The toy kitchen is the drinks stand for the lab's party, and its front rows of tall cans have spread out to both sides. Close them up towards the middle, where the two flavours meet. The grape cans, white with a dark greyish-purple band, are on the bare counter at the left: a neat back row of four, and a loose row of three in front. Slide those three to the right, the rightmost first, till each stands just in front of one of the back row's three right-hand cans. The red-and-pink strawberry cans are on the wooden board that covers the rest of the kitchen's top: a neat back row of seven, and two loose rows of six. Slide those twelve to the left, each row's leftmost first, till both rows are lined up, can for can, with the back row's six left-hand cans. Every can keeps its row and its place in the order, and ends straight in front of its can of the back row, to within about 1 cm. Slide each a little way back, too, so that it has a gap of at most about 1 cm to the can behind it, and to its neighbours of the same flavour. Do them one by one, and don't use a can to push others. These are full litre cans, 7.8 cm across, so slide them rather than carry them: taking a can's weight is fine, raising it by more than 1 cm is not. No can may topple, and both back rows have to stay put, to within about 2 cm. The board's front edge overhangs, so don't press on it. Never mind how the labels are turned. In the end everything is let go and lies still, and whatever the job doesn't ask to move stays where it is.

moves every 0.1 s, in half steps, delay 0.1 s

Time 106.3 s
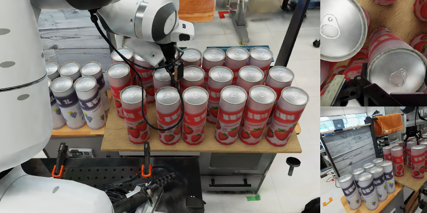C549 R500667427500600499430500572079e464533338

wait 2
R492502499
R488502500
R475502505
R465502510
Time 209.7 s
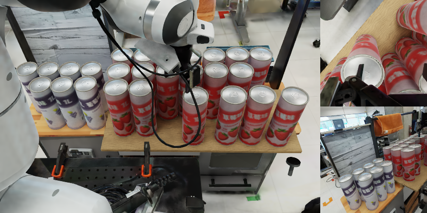C549 R510653406499600501433498574088e465521318

R540540483496494499500
R534538486496494499500
R530538488496494499500
R530538488496494499500
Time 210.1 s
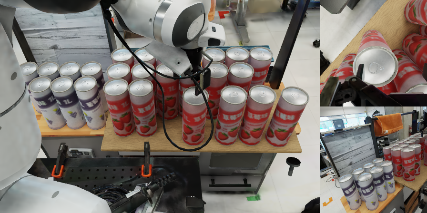C549 R517654404499600501433499574088e467522320

R528538485496494499500
R524536487496494499500
R522536487496494499500
R520536486
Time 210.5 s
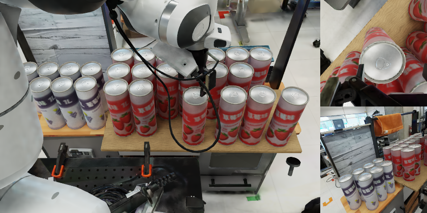C549 R520655404499600501432499574088e468523320

R518536486
R516536486
R512534487
R507534489
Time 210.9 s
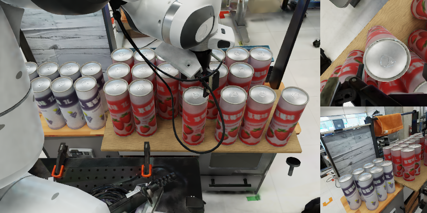C549 R522655403499600501432499574088e468523321

R505534489
R505534489
R505534489
R505530491
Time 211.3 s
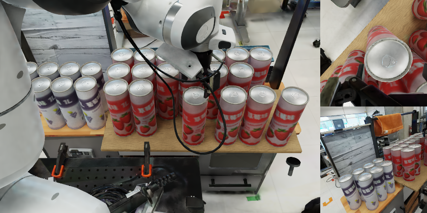C549 R522656403499600500432499573088e469523321

R502520496
R502510502
R499500506
R497496506
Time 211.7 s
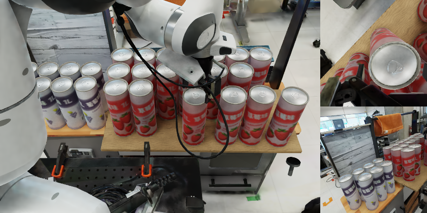C549 R523660401499600499431500572088e469525324

R498494502
hold
hold
hold
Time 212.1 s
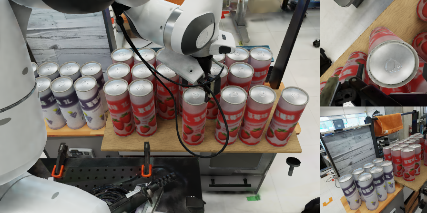C549 R523660402500600499430500572088e469525324

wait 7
R497500496
R497502496
R498502498
hold
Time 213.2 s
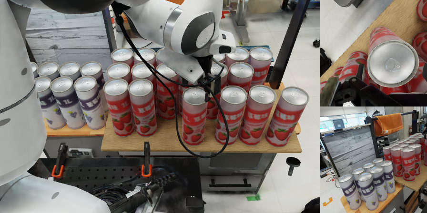C549 R523659402499600499430500572088e469524323

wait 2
R502502502
R503506504
R505510505
R505514505
R505520505
R505524505
R507530505
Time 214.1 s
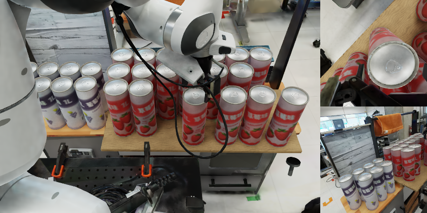C549 R523660402499600499431500572088e469524324

R507532507
R507530507
R505530507
R505530507
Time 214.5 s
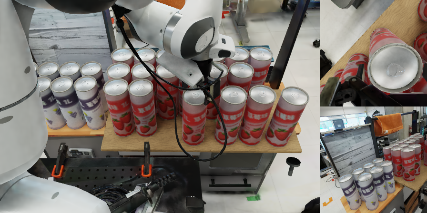C549 R523662401499600499431500573088e469525325

R505526507
R503526506
R503528506
R503526506
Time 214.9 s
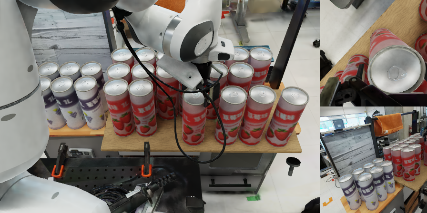C549 R523664401499600499432500573088e470526326

R505524507
R505520507
R505516507
R505514507
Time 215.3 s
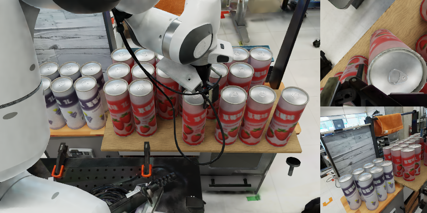C549 R523666401499600499432501573088e470527327

R505512507
R505512507
R505512505
R505508505
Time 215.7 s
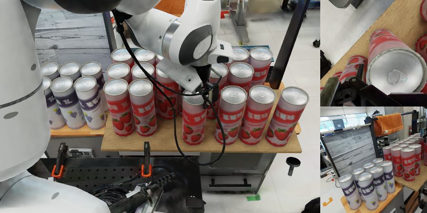C549 R523667401499600499431500572088e470527327

R505504505
R505500505
R503498506
R501498504
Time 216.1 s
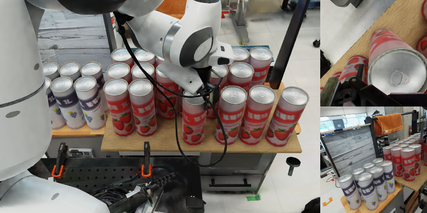C549 R523668401499600499431500572088e471528328

hold
hold
R498500498500502500483
R498500498500502500483
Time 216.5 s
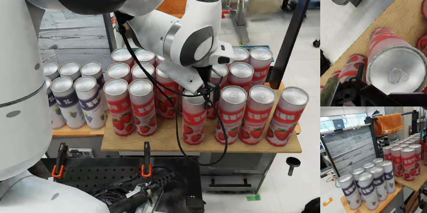C549 R524668402500600500431500572087e471528328

R498496498500502500485
R498492498500500500492
R498490498500500500492
R498486498500500500492
R498486498
R498486498
R498486498
R498486498
R498486498
R498486498
R498488498
R498488498
R498488498
R500490498
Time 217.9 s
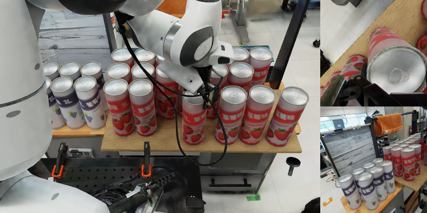C549 R523668402499600499431500572079e471528328

R500492500
R502492502
R504494502
R504496502
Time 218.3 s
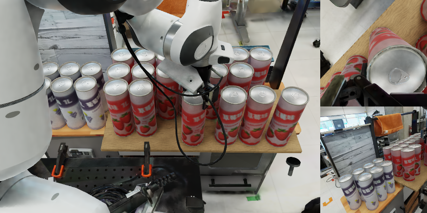C549 R523667402499600499431500572079e471527328

R502496502
R502496502
R502498500
R502498500
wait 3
R496502503
R487502506
R472500515
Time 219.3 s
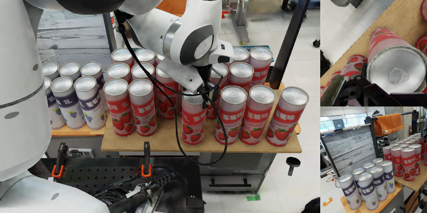C549 R523667402499600499430500572079e470527328

R457500521
R444500527
R438500530
R435500532
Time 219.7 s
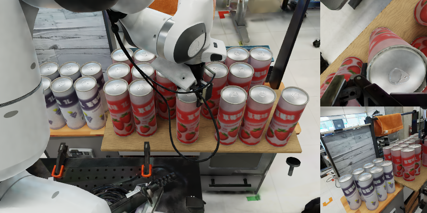C549 R517667404499600499430500571079e468527328

R438500530
R455500523
R461502519
R468502516
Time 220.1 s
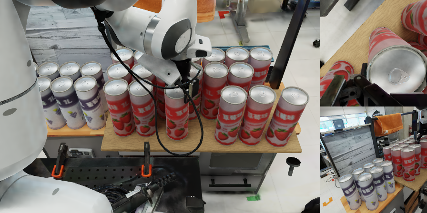C549 R509667408499600499430500571079e466527328

R470502516
R472502517
R474502517
R476502515
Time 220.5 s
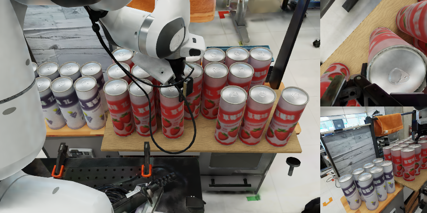C549 R505667409499600499430501571079e465527329

R482502512
R484500512
R485500510
R487502510
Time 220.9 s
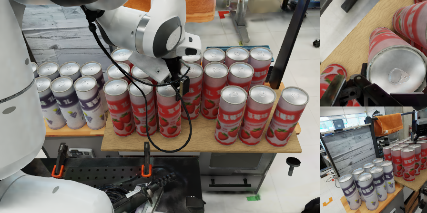C549 R503667410499600499430501571079e464527329

R487502508
R491504509
R493506507
R493506507
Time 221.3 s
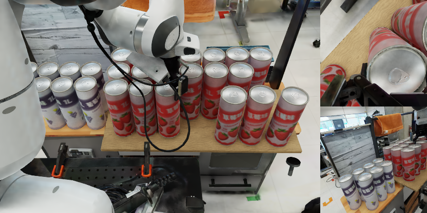C549 R502667410500600499430501571079e463527329

R493508507
R493508507
R495508507
R495506507
R495506509
R495506509
R495506509
R495506507
R497506506
R502506502
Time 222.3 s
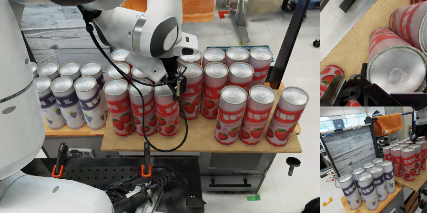C549 R501667411500600499430500572079e463527329

R504506501
R506506501
R504504501
hold
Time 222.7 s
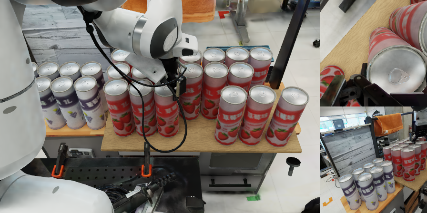C549 R501668411500600500431500572079e464527329

hold
hold
R502500502498500502514
R502498502498500502509
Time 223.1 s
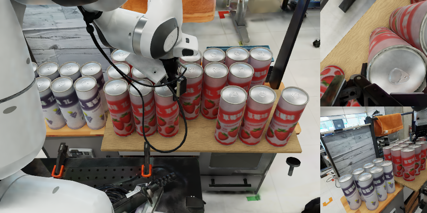C549 R501668411500600500431500572079e464527329

R502496502498500502509
R497500494
R492500481494500503500
R492494481494500501500
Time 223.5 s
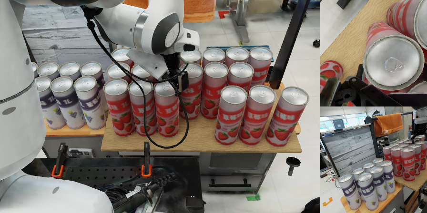C549 R502665414500600502431499572088e464526329

R492482481494500501500
R492472481494500501500
R493466479494500503500
R493464477494502503500
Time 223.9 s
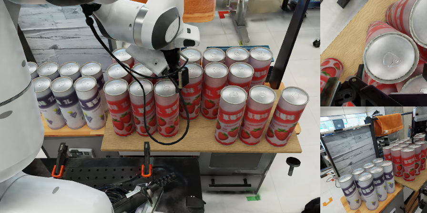C549 R502662414500600502431499572088e463525327

R512474471492502503500
R531484466492502501500
R557502461490500501500
R576516459490500501500
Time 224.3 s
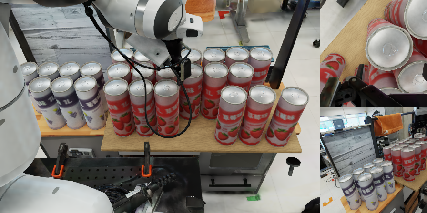C549 R505653414500600503431498573088e464523322

R575524461490498503500
R579530464492496503500
R583536466492496503500
R587542469491496505500
